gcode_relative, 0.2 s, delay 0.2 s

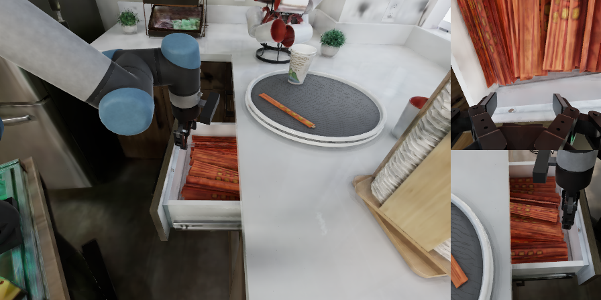R 521 -31 -30, 8 20 -98, -78 -60 -19, 74. Camera 277 -500 407, 47 56 -69, 78 -62 3

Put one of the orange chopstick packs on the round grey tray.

G91 G1 X0.2 Y1.7 Z-7.0 A0.7 B0.3 C0.4 S28.6
